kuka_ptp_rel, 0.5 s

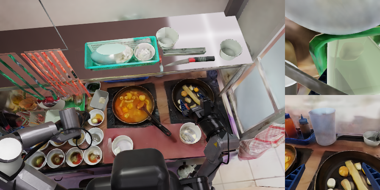R joints -8 -13 -42 -134 123 -78 65, 434 -312 148, 91 27 -31, 27 -96 -5, 101. L joints 58 144 50 -120 -115 -45 11, 450 286 46, 45 12 -88, 0 99 14, 11. Camera 49 -47 1089, 41 -2 -91, -9 -100 -2

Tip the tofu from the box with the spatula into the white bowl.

L: PTP_REL {A1 -0.13, A2 -0.19, A3 -0.01, A4 -0.06, A5 0.06, A6 0.04, A7 0.34}
L: GRIP(0.2)
